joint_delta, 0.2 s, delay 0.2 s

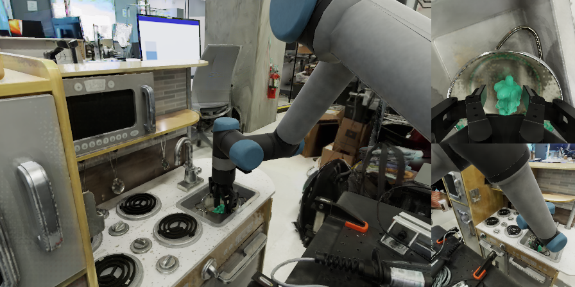R joints -207 -27 84 -147 -90 79, 678 -196 38, 0 -1 -100, -96 27 0, 50. Camera 231 390 552, 59 -72 -36, -76 -65 4

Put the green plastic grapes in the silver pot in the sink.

R500445520535500500501
